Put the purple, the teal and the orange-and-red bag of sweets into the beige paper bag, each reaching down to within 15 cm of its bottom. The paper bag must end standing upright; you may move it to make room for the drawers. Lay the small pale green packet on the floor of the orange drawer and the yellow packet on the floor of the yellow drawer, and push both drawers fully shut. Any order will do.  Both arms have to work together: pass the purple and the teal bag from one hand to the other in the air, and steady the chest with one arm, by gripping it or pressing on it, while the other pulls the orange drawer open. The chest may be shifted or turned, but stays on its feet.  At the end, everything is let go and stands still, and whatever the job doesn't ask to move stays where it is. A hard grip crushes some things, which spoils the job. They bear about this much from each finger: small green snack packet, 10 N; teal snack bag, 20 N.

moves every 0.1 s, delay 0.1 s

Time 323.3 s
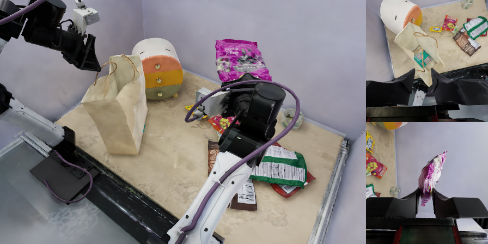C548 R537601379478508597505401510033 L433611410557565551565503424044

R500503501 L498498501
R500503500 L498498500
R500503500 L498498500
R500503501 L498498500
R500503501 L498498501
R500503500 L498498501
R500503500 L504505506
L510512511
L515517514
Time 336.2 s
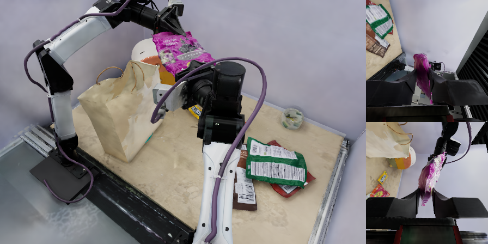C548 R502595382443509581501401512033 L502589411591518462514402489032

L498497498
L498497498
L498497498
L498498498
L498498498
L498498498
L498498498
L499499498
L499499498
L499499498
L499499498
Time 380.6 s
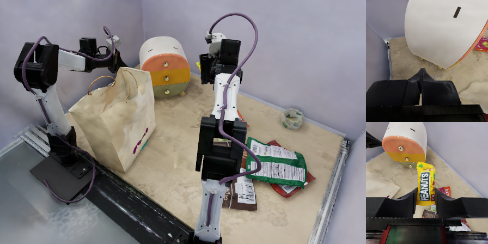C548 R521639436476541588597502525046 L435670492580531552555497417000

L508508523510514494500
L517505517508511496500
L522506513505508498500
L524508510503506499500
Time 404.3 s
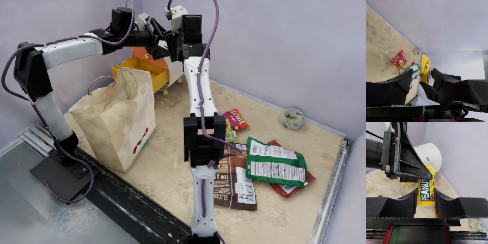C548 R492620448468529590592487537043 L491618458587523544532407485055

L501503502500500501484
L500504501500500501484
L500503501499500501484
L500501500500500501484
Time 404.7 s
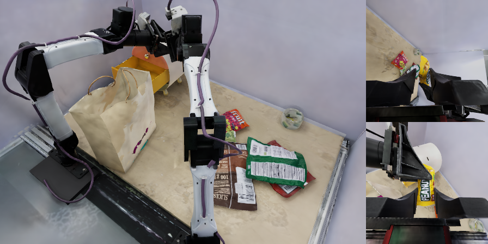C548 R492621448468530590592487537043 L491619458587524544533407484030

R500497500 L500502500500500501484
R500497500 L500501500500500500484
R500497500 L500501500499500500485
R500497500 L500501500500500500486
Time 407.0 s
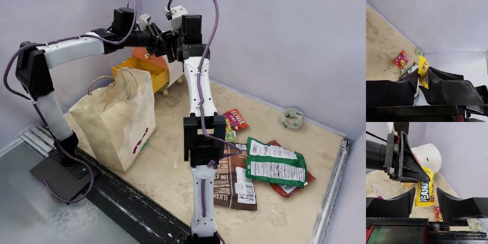C548 R492620449468528591592487537064 L491621458586527543536408487023

R500503497 L499491500503500498490
R500502497 L499491500503500498490
R500502497 L500491499503500498490
R503499488 L500491499502500498490
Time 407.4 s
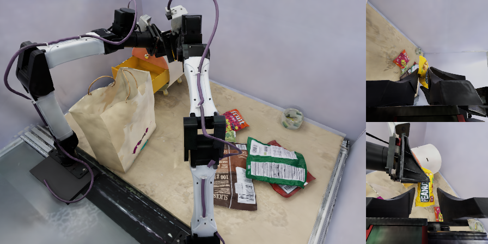C548 R492620448468528590592487537064 L491622458586527543536408487022

R506496480 L500492499502500498490
R511492465 L492490496502500498490
R516481454 L486488493502500498490
R509488471508501503493 L475496496498496502490
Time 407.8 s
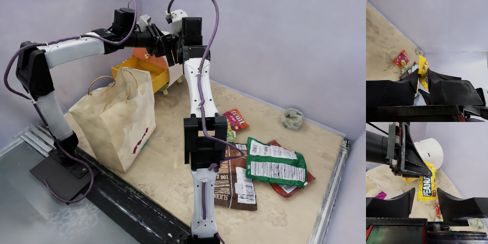C548 R493622441469534589592488537064 L491620458587526543535407486022

R502501493515502506493 L466507501492492507490
R491526519520503510486 L451530511482485516490
R487544537522505513486 L440551518473480523490
R483547545526506515486 L431560521468476527490
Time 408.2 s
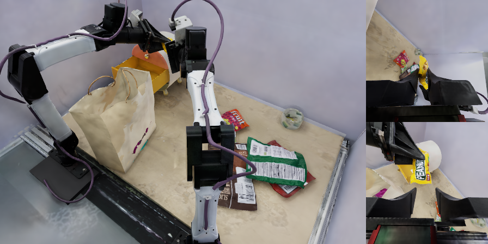C548 R494629438469523592594490534049 L481620460581534548541409495022

R480538547531507516486 L426558519466474529490
R479535547534508517486 L424558516465474529490
R481537545534509518486 L423563515462473530490
R484529536531509516486 L423570512460474531490
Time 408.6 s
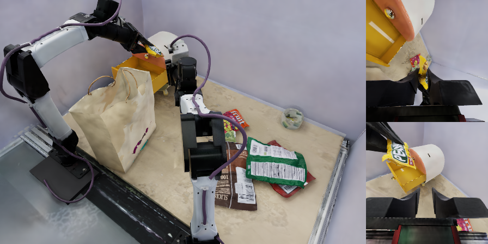C548 R487646452473499596596495527030 L461629468558561554556422528022

R487521527528509514486 L422572508459474531490
R494503513521507511486 L438570505465479527490
R499487505517505508488 L453567503471483522490
R503478501512504506491 L475565504479489515490
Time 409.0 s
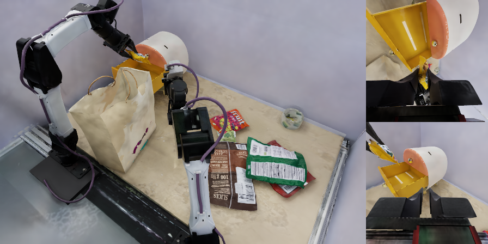C548 R483657458479481596598499521011 L443647476530585543561448560021

R504479500509503504493 L490563509485493510490
R502488500506502503495 L499560513490495507490
R501492500504501503500 L503562516492496505490
R500495500503501503500 L504557515493497504490
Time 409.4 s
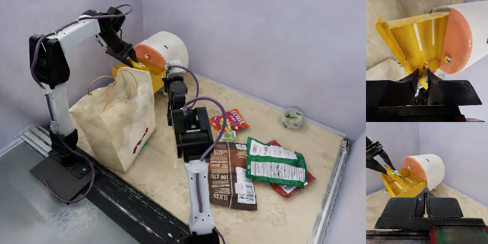C548 R484652458482474595598500519000 L443660480524590536562457566021

L504550512495497503490
R499502501 L503542508495498503490
R498505501 L503538505495498503490
R498506501 L502539504495498504490
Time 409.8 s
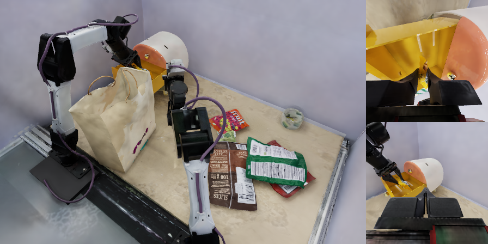C548 R484650458483471594598502518000 L445669485524590537561457567021

R498508501 L502541503494498504490
R499508501 L499535498494498504490
R499507501 L498529494493499504490
R500505500 L496524491493499504490
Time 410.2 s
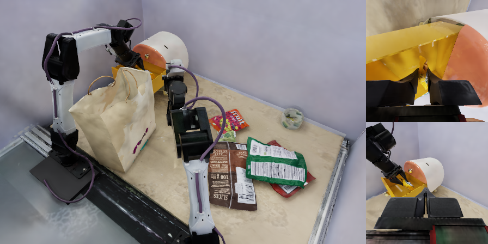C548 R484651458483472594598502518000 L447674489523589538560456567021

R500502500 L495522490493499504490
L495522489493499504517
L495522489493499504517
L495521489493499504514
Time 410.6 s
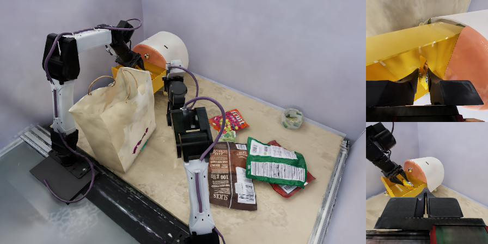C548 R484651458483472594598502518000 L447675488523590537560457567036

L495516491494499503500
L496509493496499502500
L496504495497500502500
L496503495
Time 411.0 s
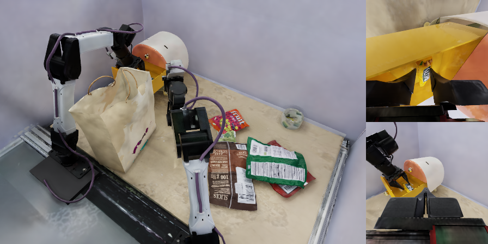C548 R484652458483472595598502518000 L447679487521591534560460569037

L497502495
L497502496
L493489491
L489476485
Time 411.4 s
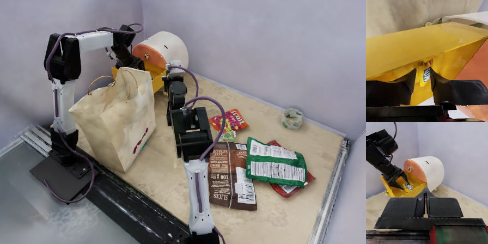C548 R484652458483473595598502518000 L446679487521592533560461570037

L484461478
L481446473
L480435471
L479427471504501498500
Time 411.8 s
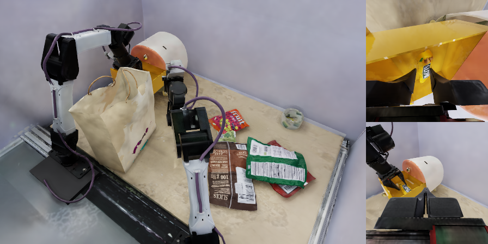C548 R484652458483473595598502518000 L443673479518594529561467572037

L477434473514513503507
L474447472523525508507
L474464471533537513506
L474479469539544516500
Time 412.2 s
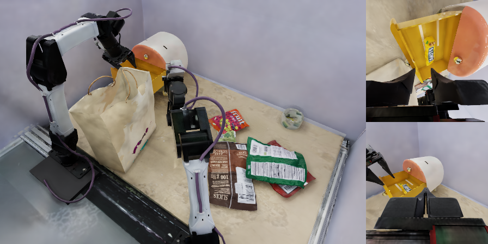C548 R484652458483473595598502518000 L436659469518591536573463558044

L483491479546548515500
L492495490551550513500
L499502501554550512500
L505503509557549511500
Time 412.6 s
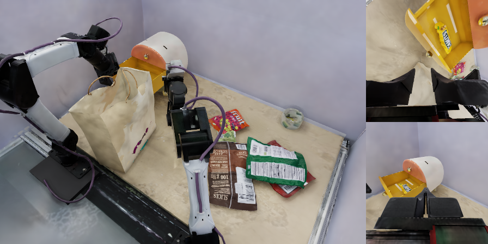C548 R484652458483473595598502518000 L428665454525581553594466509044

L512504518558548511500
L518502523558546511500
L521492529553540509500
L523483531548533507500
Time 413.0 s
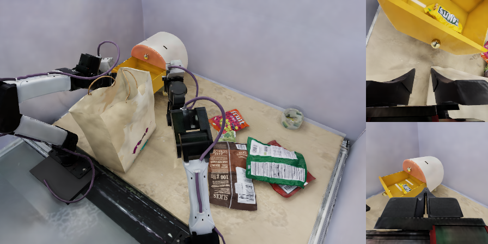C548 R484652458483473595598502518000 L427680450539565565590485460044

L521468530539523501500
L518462527530515498500
L514463521522510496500
L511468517516507495500
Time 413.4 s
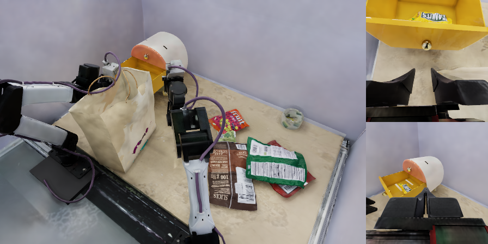C548 R484652458483473595598502518000 L431679454548552570582500443044

L509473513513505495500
L508476512511504495500
L507478511510503495500
L506481509508502496500
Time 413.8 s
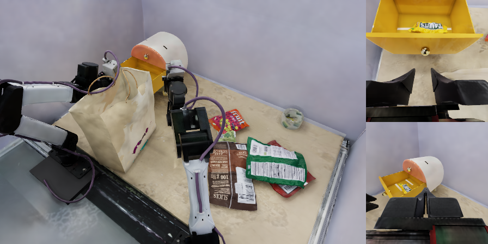C548 R484652458483473595598502518000 L432676455552547572580502441044

L504486506506501497500
L503490504503500498500
L501494502
L500497501
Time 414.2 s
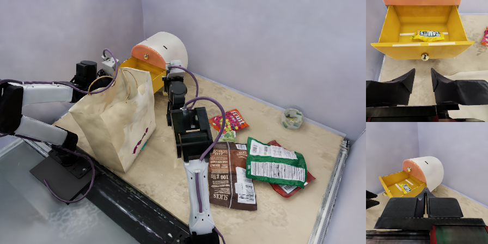C548 R484652458483473595598502518000 L433673457553543573580503440044

L500497501
L500497501
L500497501
L500497501
L500497501
L500498501
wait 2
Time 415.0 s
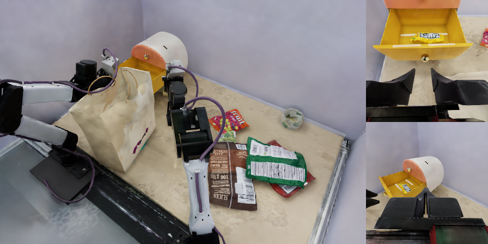C548 R484652458483473595598502518000 L433672457554542573580504440044

L499502499
L499502499
L506503506
L513504512
L520505520
L524504524
L528499532
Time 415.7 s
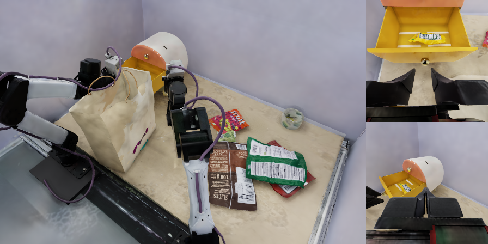C548 R484652458483473595598502518000 L437675461553546572580502440044

L531494539504499498500
L534493545505499498500
L534493546505499498500
L534493545505500498500
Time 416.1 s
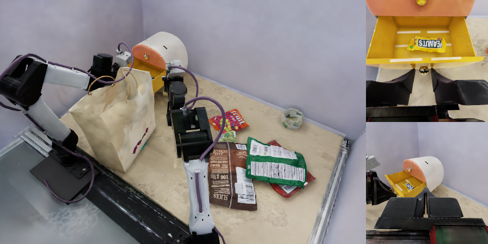C548 R484652458483473595598502518000 L445676473552546572580503440044

L533493544504500498500
L529494537504500498500
L524495529504500498500
L520496521503500498500
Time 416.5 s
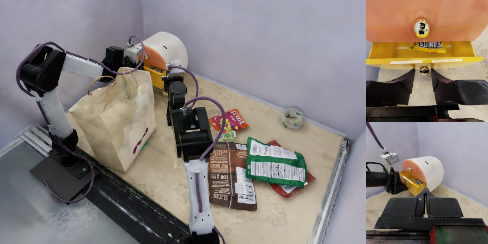C548 R484652458483473595598502518000 L453675486552545572580503441044

L518497518503500498500
L518497518503500498500
L517499518
L514500512
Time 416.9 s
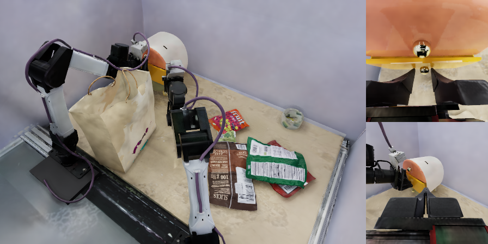C548 R484652458483473595598502518000 L456675491552544573580503441044

L510500507
L507500502
L506500501
L506500501
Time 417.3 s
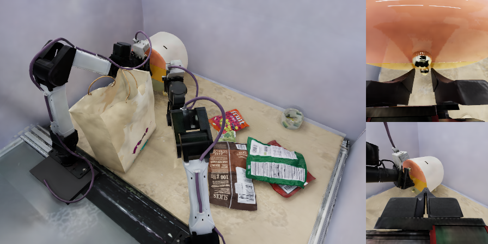C548 R484652458483473595598502518000 L457675492552544573581503441044

L506500501
L506500501
L505500501
L504499501
L503499501
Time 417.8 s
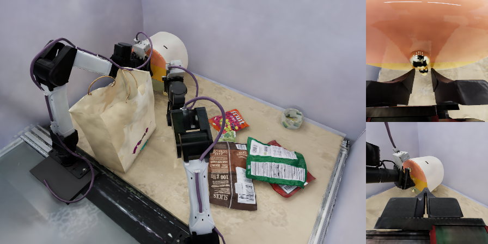C548 R484652458483473595598502518000 L458675493552543574581504441044

L502498501
L501498500
L501499500
hold
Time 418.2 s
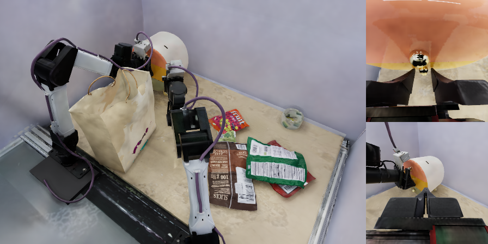C548 R484652458483473595598502518000 L458675493552543574581504441044

R499495514 L495495493
R498490528 L490491486
R497483548 L485488478
R496489562 L479484471
R496512563493501498500 L482476475
R495531559488501497500 L487472482
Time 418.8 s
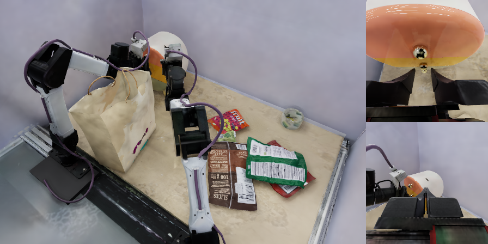C548 R482633472484460590598502518000 L456668489553538576581504441044

R496542546486500497500 L491471487495501503500
R498542536486501497500 L492469490493501504500
R501539523487501497500 L493467491494501504500
R501534515490500498500 L492469489494501504500
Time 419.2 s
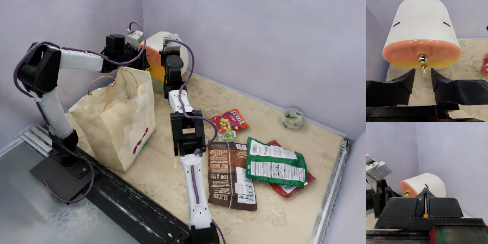C548 R480636483484466592598502518000 L456656489553536576581504441044

R503537509492501498500 L491485487493501504500
R503540508493501498500 L491500486492501505500
R502545507494500499500 L494511490493501505500
R503551507494501499500 L497514495493501504500
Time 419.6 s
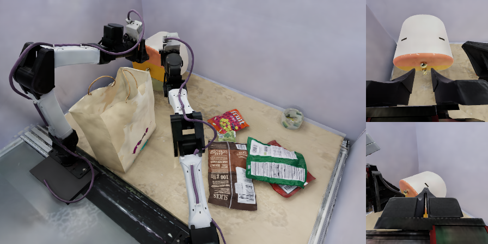C548 R480638483483468593598502518000 L456651489553538576581504441044

R503555507494501499500 L500512501495500503500
R502553507495501499500 L503514505495500503500
R503550506497500499500 L504518507494500503500
R503548505 L504518507495500503500
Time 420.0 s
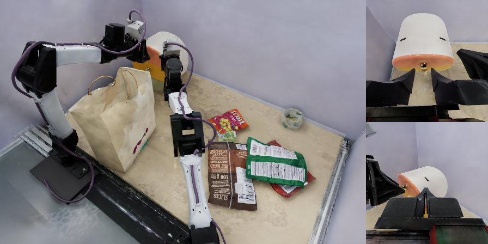C548 R480645484483471594598502518000 L457652491553539575581504441044

R503541505 L502512503496500503500
R503535505 L499507500497500502500
R502529504 L498503498
R503528504497500499500 L497503497
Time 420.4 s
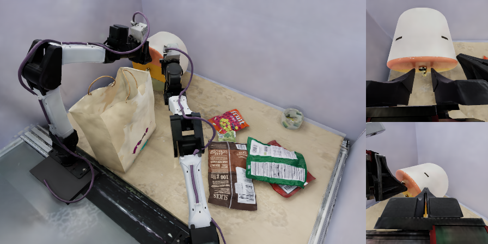C548 R480649484483470594598502518000 L459654492553540575581504441044

R502528504497500499500 L496504497498500502500
R502529504496500499500 L496504497497500502500
R502528504496500499500 L497504497497500502500
R501526504495500499500 L496504497497500502500
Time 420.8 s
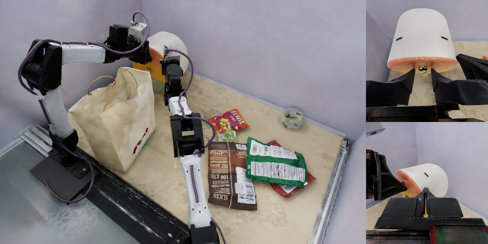C548 R481650484484468593598502517000 L459654493553540575581504441044

R499523503495500499500 L497504497
R497517502495499499500 L497505497
R493511501496499499500 L498503498
R492509500496498499500
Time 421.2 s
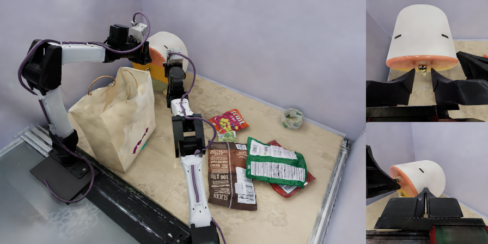C548 R483653485486469594599502516000 L458656492552543574581503441044

R492509500496498499500
R492509500496498499500 L501498500
R493509500496498499500 L501497500
R493508500496498499500 L501497500
R493508500497498499500 L501497500
R493507500497498500500 L500497500
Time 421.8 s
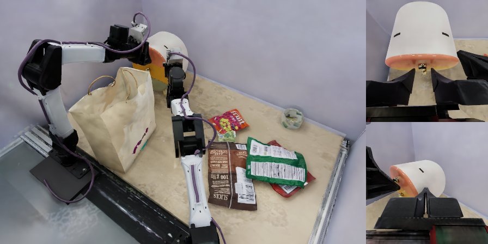C548 R483654485486470594599501516000 L458656492552544573581503441044

R493506500497498500500 L501498500
R494505500 L500498500
R494503500 L500498500
R495502499 L500498500
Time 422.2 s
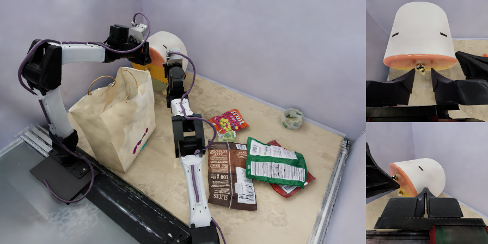C548 R483655485485472595599501516000 L458656491552544573580503441044

R495501499 L500498500
R496501499 L500498500
R496501499
R496501499 L500498500
R496501499
R497501499
R497501499
R497501499
R497501499
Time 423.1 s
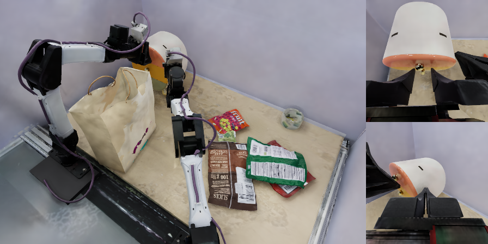C548 R483655485485472595599501516000 L458656491552544573580503441044

R498501500
hold
hold
hold
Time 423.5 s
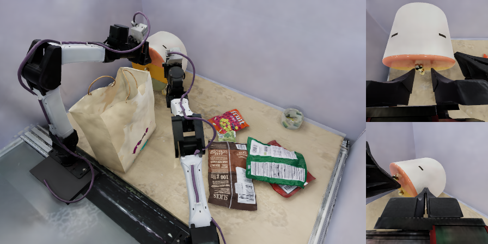C548 R483655485484472595599502517000 L458655491552543573580503441044

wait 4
R498497500 L499499502
R497493500 L497497504
R497486500 L496495505
R496479500 L495493506
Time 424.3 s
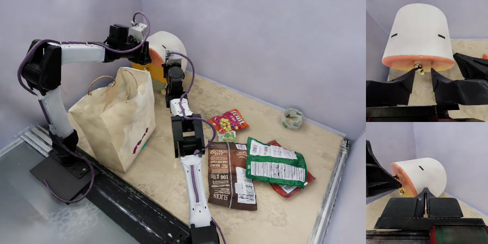C548 R482655485484472595598502517000 L458655492552543574580503441044

R495475500 L497494507
R496472499 L499496506
R497472501 L502499505
R496473502504502500500 L504501505
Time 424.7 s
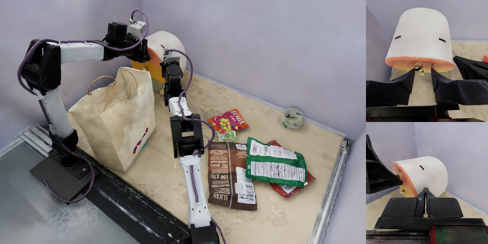C548 R479655486483476596598502518000 L456653493551542575581504442045

R495472503505502500500 L505502504
R494472504507502500500 L506503503
R498474503508502500500 L507504502499503499460
R502474502508502500500 L509505500498504499460
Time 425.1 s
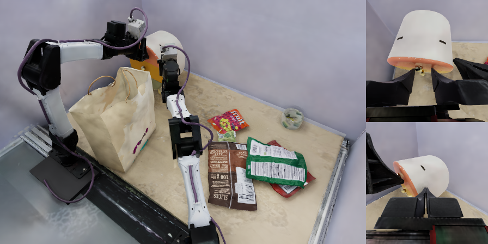C548 R477654487483479596598502518000 L454652496548542577583506445035

R503475500508502500500 L513505497498505498466
R502475499509501500500 L519505493497507498480
R502475499509501500500 L518505493498506497479
R503475499509501500500 L518505493498506497479
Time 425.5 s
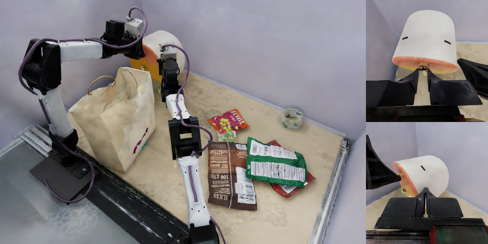C548 R477654487483480597598502518000 L452652497547542578584507446022

R503478499509501500500 L517506493498506497490
R503480499508501501500 L516505492498506497490
R503485499508501501500 L516505492498506497490
R503489499507501501500 L516505492498506498490
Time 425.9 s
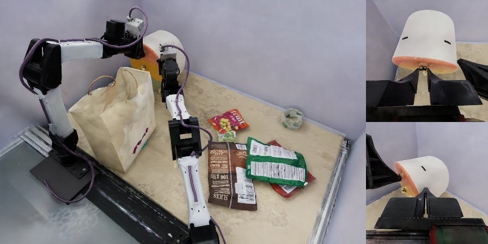C548 R477654487483478596598502518000 L453652497547542578584507446022

R503493499507501501500 L516505492498506498490
R503497499506501501500 L515505492498506498490
R503499499505501501500 L515505492498506498490
R503501499504501501500 L514505491497506498490
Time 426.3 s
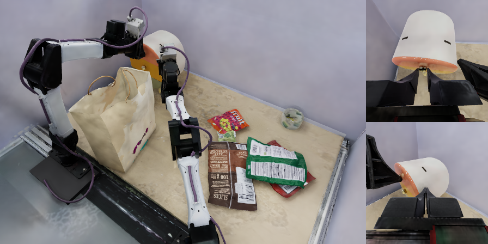C548 R477653487483475595598501518000 L453652497547542578584507446022

R503501499503501501500 L514505491497506498490
R503501499 L514505491497506498490
R503501499 L514505491497506498490
R503501499 L514505491497506498490
